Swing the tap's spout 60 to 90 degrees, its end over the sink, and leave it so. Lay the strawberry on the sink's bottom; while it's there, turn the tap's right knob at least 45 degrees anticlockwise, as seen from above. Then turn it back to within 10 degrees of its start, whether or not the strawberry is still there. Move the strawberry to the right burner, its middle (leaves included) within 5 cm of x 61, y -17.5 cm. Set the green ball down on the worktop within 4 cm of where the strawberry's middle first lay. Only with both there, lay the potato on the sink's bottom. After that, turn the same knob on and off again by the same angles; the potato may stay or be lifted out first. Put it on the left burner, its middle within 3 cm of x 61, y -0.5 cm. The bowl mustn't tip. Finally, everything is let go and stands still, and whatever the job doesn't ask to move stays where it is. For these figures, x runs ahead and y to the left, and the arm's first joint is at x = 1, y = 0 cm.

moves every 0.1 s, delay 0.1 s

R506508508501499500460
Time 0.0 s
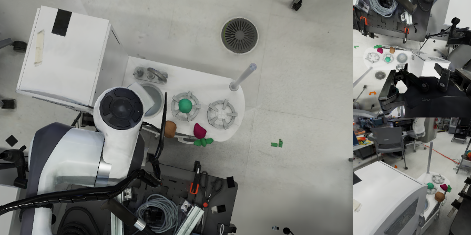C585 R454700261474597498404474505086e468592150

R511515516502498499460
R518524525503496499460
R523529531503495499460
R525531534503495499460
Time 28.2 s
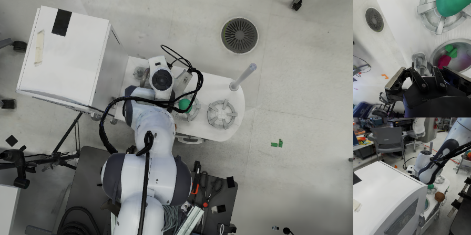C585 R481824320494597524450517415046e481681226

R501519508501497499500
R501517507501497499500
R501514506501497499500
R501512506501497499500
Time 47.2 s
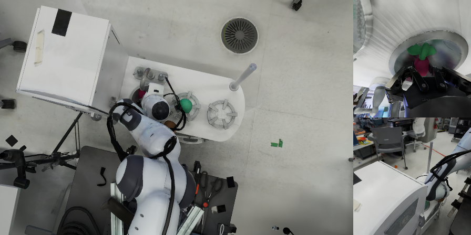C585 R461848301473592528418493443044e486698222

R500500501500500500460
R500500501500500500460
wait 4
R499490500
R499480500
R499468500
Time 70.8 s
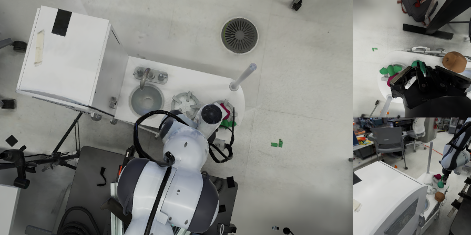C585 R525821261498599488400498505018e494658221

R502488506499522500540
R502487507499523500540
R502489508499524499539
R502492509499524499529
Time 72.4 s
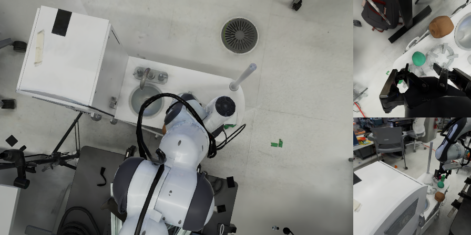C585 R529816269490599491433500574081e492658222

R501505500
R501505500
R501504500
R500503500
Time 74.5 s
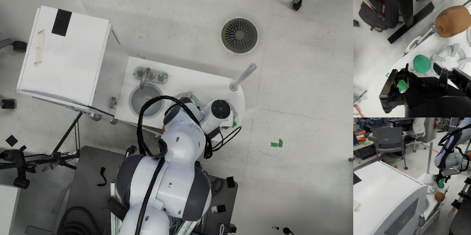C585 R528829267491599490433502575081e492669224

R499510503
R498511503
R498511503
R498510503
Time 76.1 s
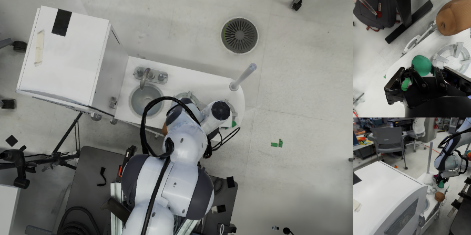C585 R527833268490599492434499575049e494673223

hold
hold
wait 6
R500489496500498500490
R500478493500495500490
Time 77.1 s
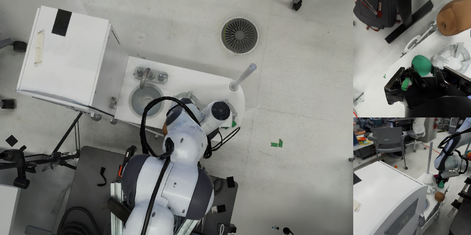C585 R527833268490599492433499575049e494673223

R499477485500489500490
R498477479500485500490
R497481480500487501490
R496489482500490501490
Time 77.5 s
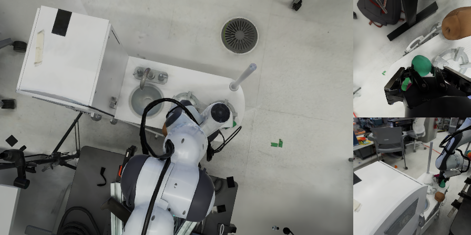C585 R528831265492599492426499567049e494670223

R496495485500492501490
R497499488500494501490
R498500490500495501490
R499499493500496501490
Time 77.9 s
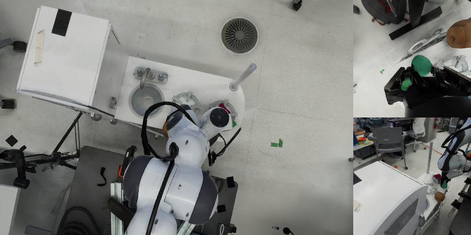C585 R527831261491599492420498560049e496668222

R499501496
R500503497
R500506498
R500506498
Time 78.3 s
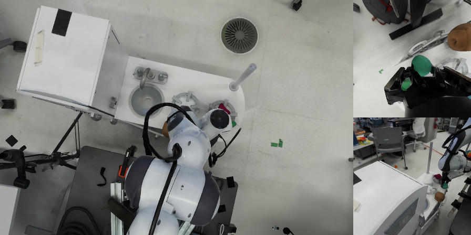C585 R527832260491599492419498559049e496668222

R501504499
R502503501
R502501501
R502501502
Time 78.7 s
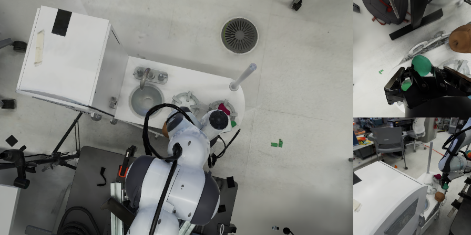C585 R527833259491599491419498559049e496669222

R502501502
R502501502
R501501501500500500532
R500501500500500500532
R500501500500500500532
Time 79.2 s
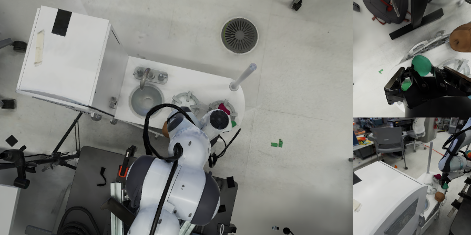C585 R527833260491599491419498558057e497669222

R500500500500500500523
R500500500500500500513
hold
hold
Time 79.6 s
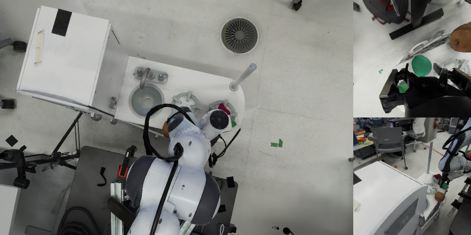C585 R527833260491599491419498558081e497669222

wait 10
R501487501
R502475502
R498455503500498500500
R492438502500497500500
R473435499500491500500
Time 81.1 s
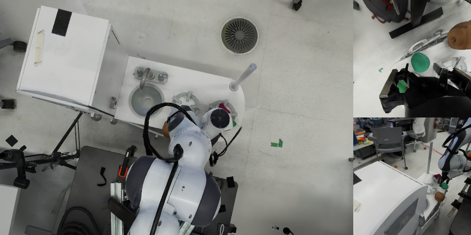C585 R528829262492599493418497558081e496666222

R454438495500486501500
R442454491499484501500
R440468489500484501500
R448480488500485500500
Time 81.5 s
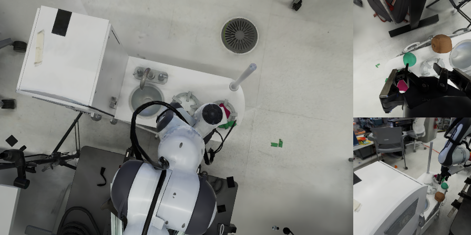C585 R517815265491599494412495548081e491653221

R456490489501486499500
R465496490501488499500
R471498492501489499500
R481497493500492500500
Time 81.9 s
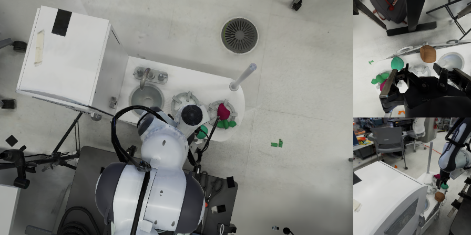C585 R502814264492599494407494535081e486649221

R485498495500494499500
R488499496501494499500
R489500496501495499500
R489502495500495499500
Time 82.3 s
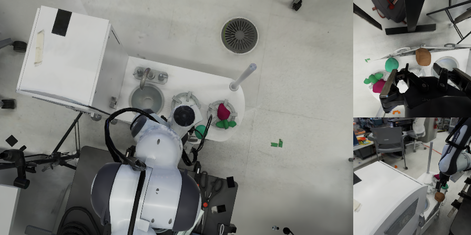C585 R497815264492599494405494530081e484649222

R491502495500496499500
R492503496500496499500
R493504496500496499500
R493504496500496499500
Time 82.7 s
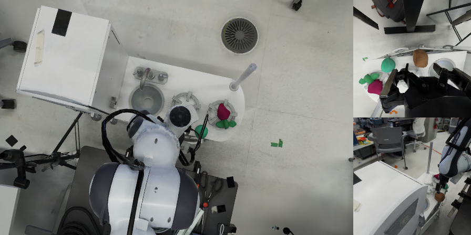C585 R494815264491599494404493526081e483649222

R495503496500497499500
R497502497
R499501497
R501500497
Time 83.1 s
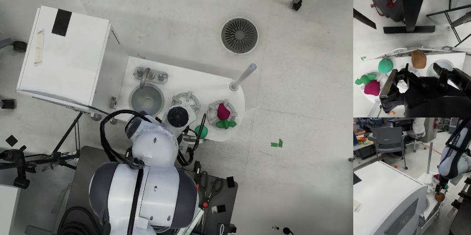C585 R492816263491599494403492525081e483650222

R501500497
R501500497
R501500497
R501500497
R502500497
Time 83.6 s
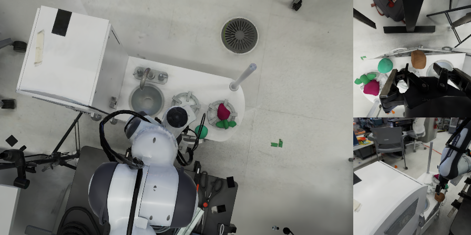C585 R492817263491599495403493523081e482650223

R502500498
R502499499
hold
hold
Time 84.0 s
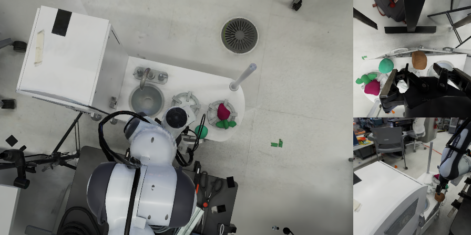C585 R492817262492600494403494523081e482650223

hold
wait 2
R498509501
R498518501
R497527501
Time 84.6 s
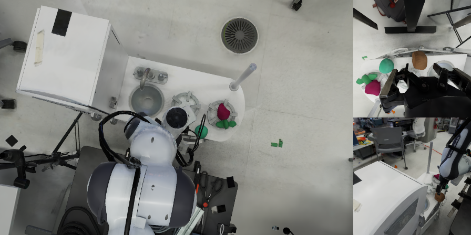C585 R492817262492600494403494523081e482651223

R497532502
R497532504
R497525506
R497522507
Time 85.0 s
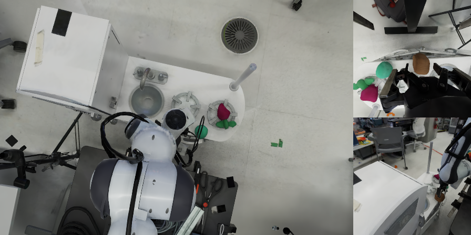C585 R492823261493600493403495523081e482656224

R497518508
R497517507
R497516506
R497514506
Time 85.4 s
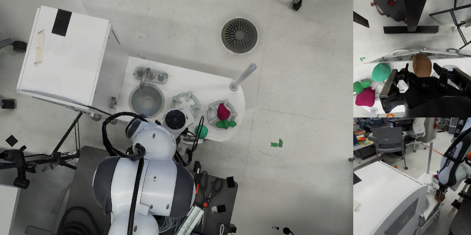C585 R492827261493600493403495523081e482660225

R497514505
R497514505
R497513505
R497511505
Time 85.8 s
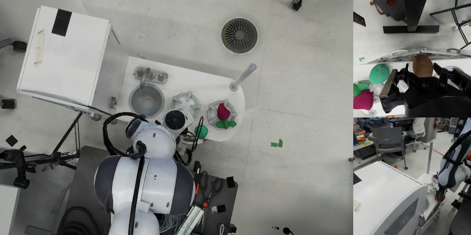C585 R492830261493600493403495523081e482663225

R497508505
R497507506
R497505505
R498505504501500500460
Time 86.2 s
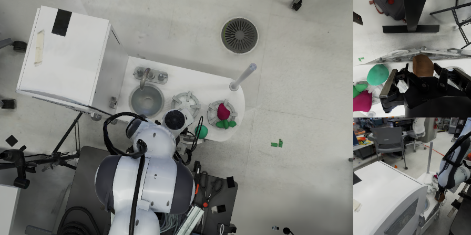C585 R492831261493600494403495523081e482664226

R499504502501500500460
R500502501501500500460
R500501500500500500460
R501500500500500500460
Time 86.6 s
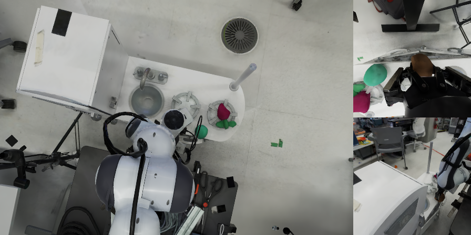C585 R491833262493600495403495523054e482665226

R501499500500500500460
R501499500500500500460
R500499500500500501460
hold
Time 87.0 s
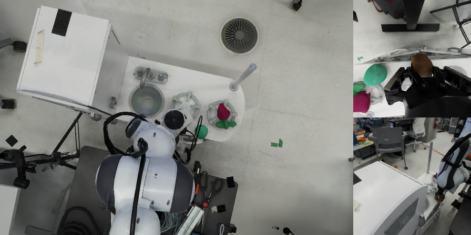C585 R491833262493600495403495523051e482665226

hold
hold
hold
hold
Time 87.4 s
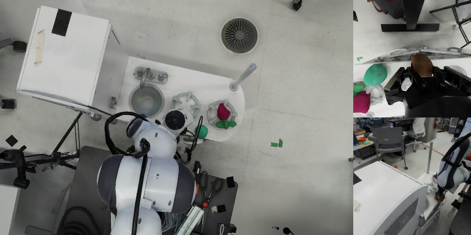C585 R491833262492600495403494523051e482664225

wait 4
R499488500
R499476501500499500490
R493464510501493500490
R486454517503486500490
R479460523504480500490
R474469525504477500490
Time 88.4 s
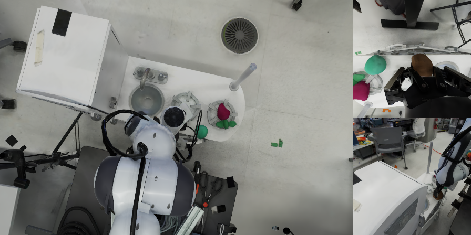C585 R490826268493600498401493515051e482661225

R473482525504476500490
R475492526505475500490
R477499528506475500490
R479502532508475500490
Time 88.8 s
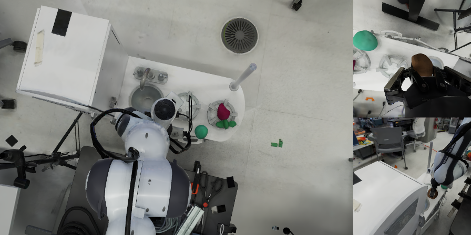C585 R481820277491600503401492491051e479657225

R480507534509476500490
R481512535511477501490
R481521534512478501490
R481528533513479502490
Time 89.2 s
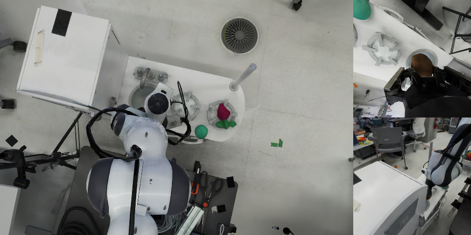C585 R474819287489599509406492466051e480660225

R483539527511484501490
R485546522509489501490
R490539515506494500490
R491538511504497500490
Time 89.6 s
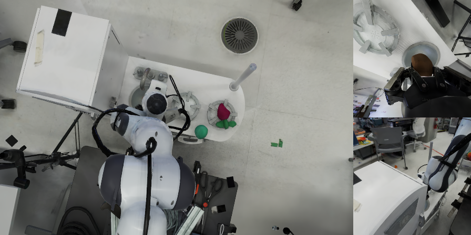C585 R468829293484597516414494450051e483671226

R493535509503498500490
R493532509
R495524507
R495522506
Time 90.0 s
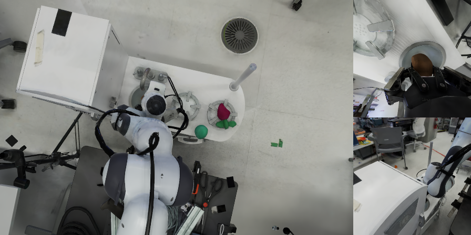C585 R467837295483597517414494449051e482680226

R495520505
R495519504
R494518503
R494517502
